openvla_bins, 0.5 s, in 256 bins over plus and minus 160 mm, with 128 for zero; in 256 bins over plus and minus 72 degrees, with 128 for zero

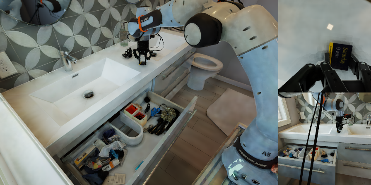R 25 -209 1044, 0 76 65, 97 16 -18, 39. Camera 531, 0 -76 -65

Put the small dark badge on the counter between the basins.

128 126 126 128 129 128 177
